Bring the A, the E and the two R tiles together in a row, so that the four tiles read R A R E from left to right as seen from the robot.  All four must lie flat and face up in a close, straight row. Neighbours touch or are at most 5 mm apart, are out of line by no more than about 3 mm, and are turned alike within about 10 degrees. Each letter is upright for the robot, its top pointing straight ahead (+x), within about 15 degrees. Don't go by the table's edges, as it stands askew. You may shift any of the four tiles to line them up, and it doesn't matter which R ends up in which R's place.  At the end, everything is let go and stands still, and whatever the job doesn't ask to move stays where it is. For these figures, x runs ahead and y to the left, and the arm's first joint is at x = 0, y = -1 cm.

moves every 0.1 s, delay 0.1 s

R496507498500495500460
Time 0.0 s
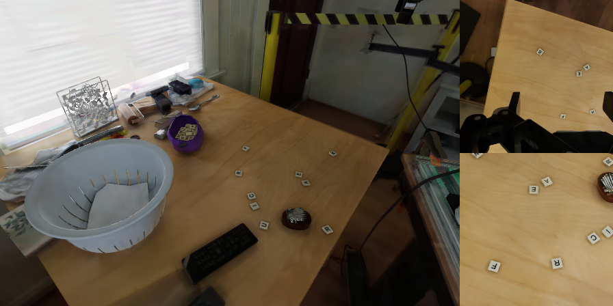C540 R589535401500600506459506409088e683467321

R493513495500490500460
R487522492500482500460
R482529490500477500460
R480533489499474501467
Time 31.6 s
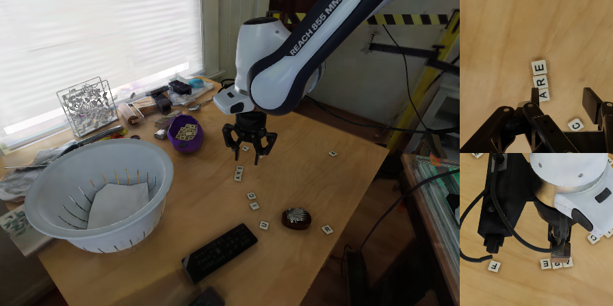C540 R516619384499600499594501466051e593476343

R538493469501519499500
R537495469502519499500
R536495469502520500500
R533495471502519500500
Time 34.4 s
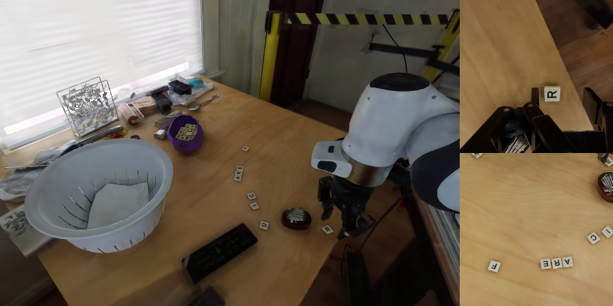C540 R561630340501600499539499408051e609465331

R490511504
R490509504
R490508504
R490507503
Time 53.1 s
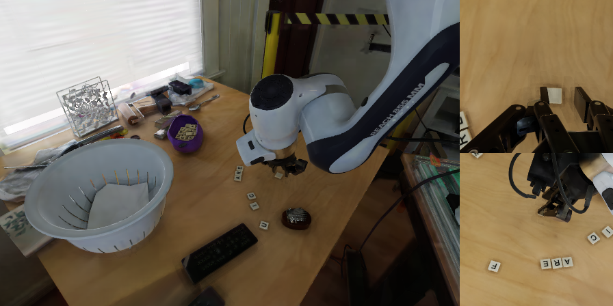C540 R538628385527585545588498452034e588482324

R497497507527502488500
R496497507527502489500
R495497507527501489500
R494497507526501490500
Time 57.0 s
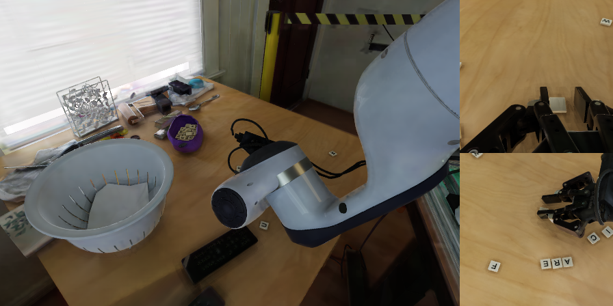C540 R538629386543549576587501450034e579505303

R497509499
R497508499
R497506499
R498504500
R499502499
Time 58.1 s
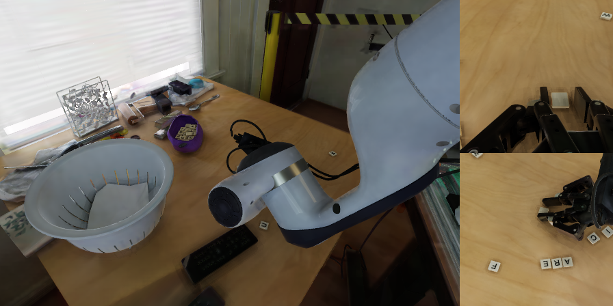C540 R538631386544550575586501449031e578505303

R500500500500500499469
R500500500499500499479
R500500500499500499483
R500500500499500499483
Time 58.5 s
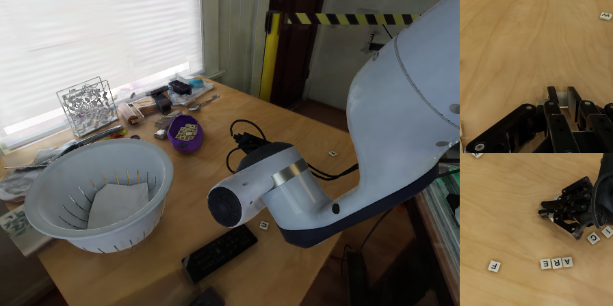C540 R538631386544550575586501448017e578506303

R500500500499500499483
hold
hold
hold
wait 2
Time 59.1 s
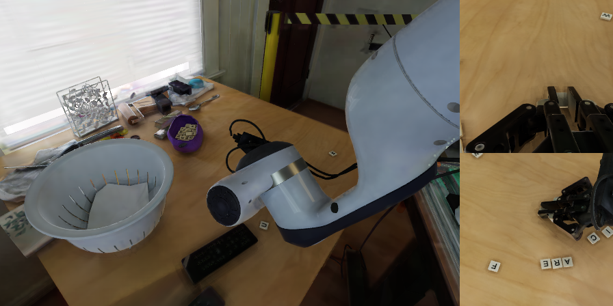C540 R538631386544550574586500449017e578506304

R501497500
R501493500
R501491500496500502490
R501489500492500505490
R501487500485500509490
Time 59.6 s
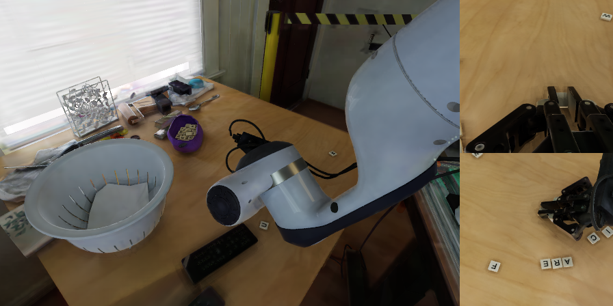C540 R537631386544551574586500449017e578504305

R503486499480500513490
R506485499477500514490
R509484497475501515490
R511484495475501515490
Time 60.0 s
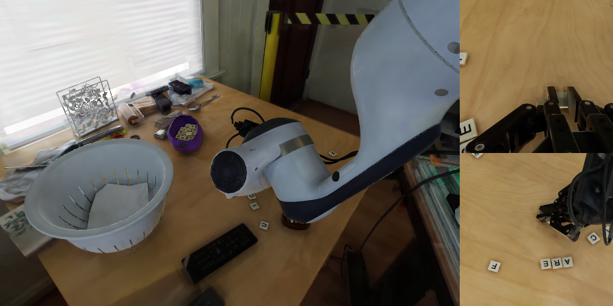C540 R535630388538567564586500449017e581495312

R512486493474500515490
R513488491475500515490
R513490488475499515490
R512491487475499515490
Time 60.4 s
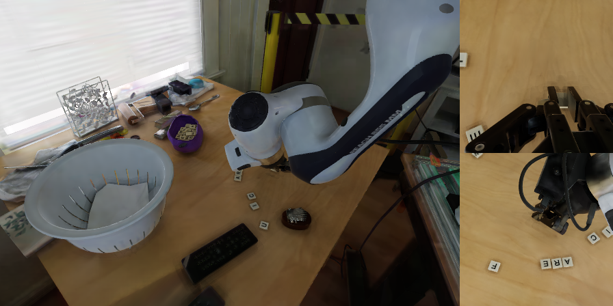C540 R535628389528584546585500448017e586484324

R510491486475499515490
R509491486475499515490
R508491487475499515490
R508491488476499516490
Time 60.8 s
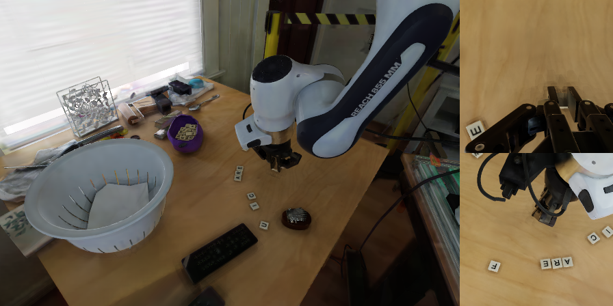C540 R536628388516596524585499447017e592477337

R508491489477498516490
R508491490478498516490
R508492491479498515490
R507492492480498515490
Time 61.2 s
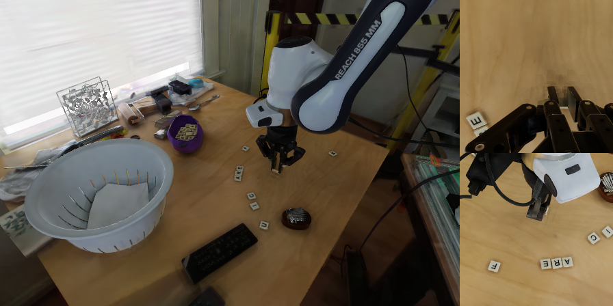C540 R536628387502600498585498447017e598474351

R507493493481498515490
R507494494482498514490
R508496493481498513490
R508497492480497513490e520502533
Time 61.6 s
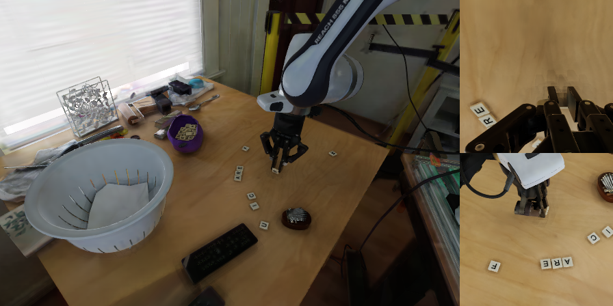C540 R536628386486596478584500447017e603474362

R505498492480497513490e518505534
R503501494479498513490
R502504494479498512490
R501507493479498512490
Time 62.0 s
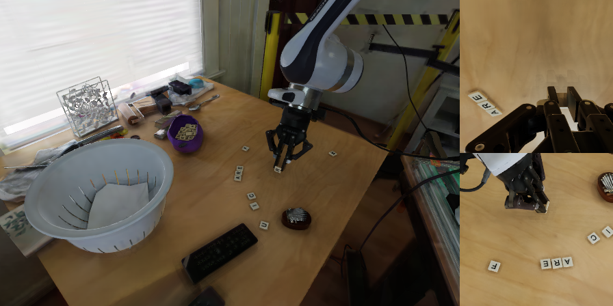C540 R537626386473587458585500447017e609475372

R500508492479498512490
R500508491479498512490
R500508491479498512490
R500508492483498510490
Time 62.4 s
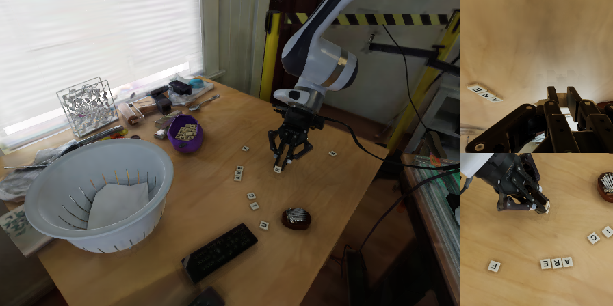C540 R536626385463571441585500447017e611481382

R501508492485498508490
R501509492491498505490e505520523
R502510491495498502490e504515517
R503510490497497500490
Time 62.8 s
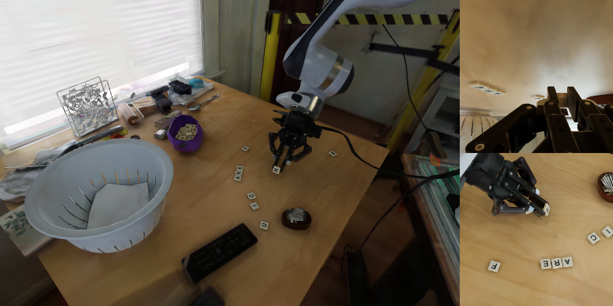C540 R535628386456561434584501446017e613487390

R506510490499496499490
R508509491500496498490
R509508491500496498490
R510508492501496497490
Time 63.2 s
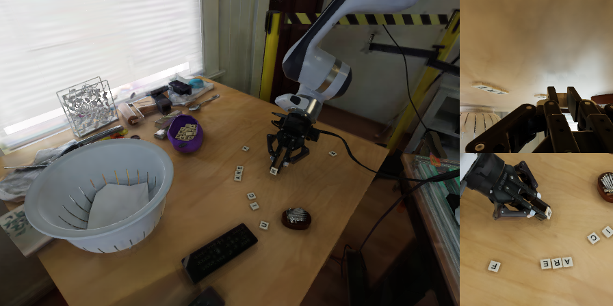C540 R533628385455559433584502446017e614489392

R511507492501496497490
R511507492501496497490
R510507493500497497490
R508505494500498498490
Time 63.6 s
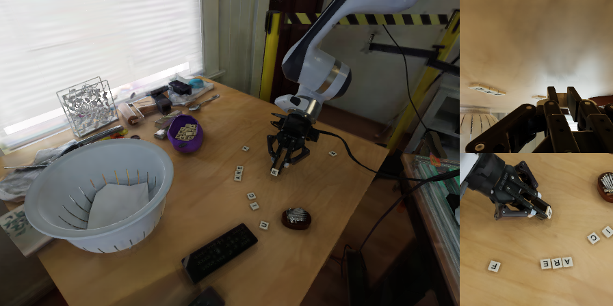C540 R535629384457559432585501448017e614489392

R506503495
R504502498
R503500500
R502500501
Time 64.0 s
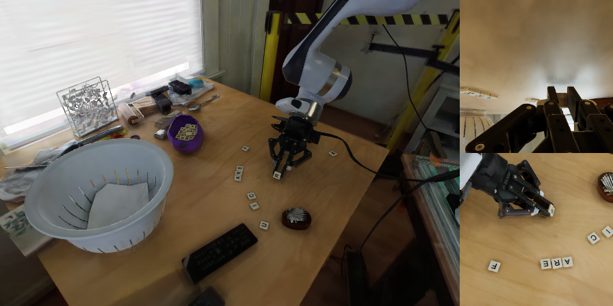C540 R536630383459559431586500449017e614489393

hold
hold
hold
hold
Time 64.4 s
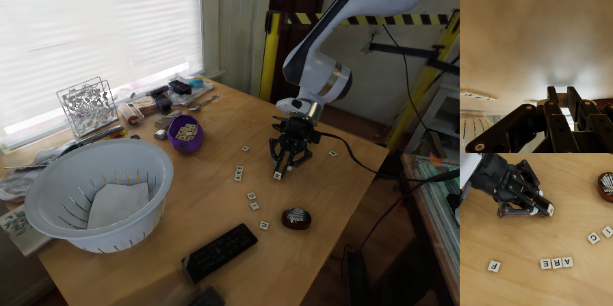C540 R536631383459560431586500449017e613489393

hold
R500498501
R500498501
hold
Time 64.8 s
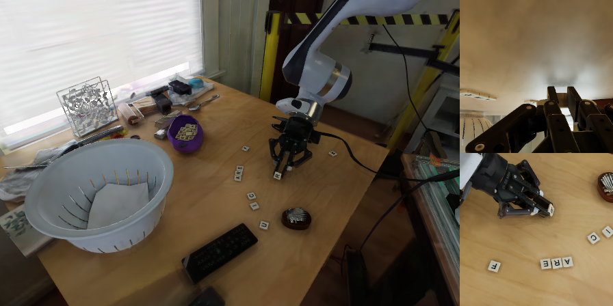C540 R536631383459560431586500449017e613489392

hold
hold
hold
hold
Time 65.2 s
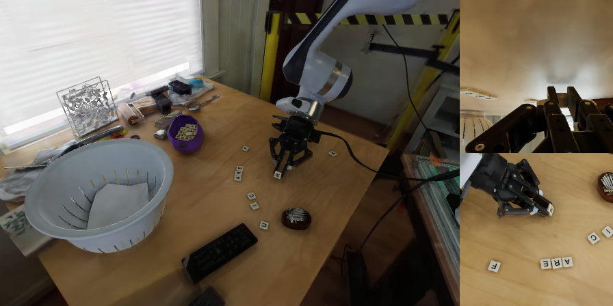C540 R536630383459560431586500449017e613489392

hold
hold
R499500500500500500537
R499500500500500500537
R499500500500500500537
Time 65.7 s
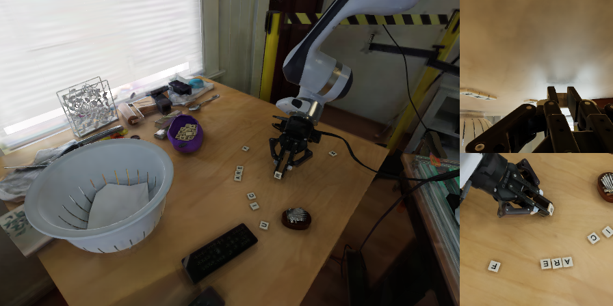C540 R536630383459560431586500449026e613489392

R499500501500500500528
R499500501504500497519
R499500501509501495510e502489491
R500498499514500491500e499480480
